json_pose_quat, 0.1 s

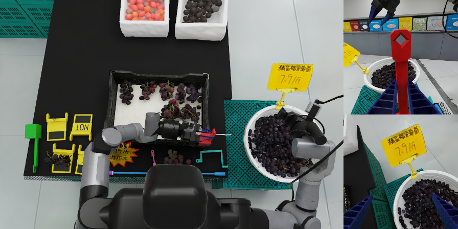R 414 -550 347, 72 -20 -67, -38 -92 -13, 103. L 333 -209 254, -12 -99 0, -99 12 -2, 19. Camera 79 -8 1394, 29 -1 -96, 1 -100 2
{"right": {"position": [0.414, -0.550, 0.347], "rotation": [0.019, 0.890, -0.203, 0.409], "gripper": 0.103}, "left": {"position": [0.333, -0.209, 0.254], "rotation": [0.526, 0.464, -0.532, 0.475], "gripper": 0.019}}

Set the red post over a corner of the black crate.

{"left": {"position": [0.332, -0.209, 0.248], "rotation": [0.527, 0.466, -0.531, 0.473], "gripper": 0.003}}
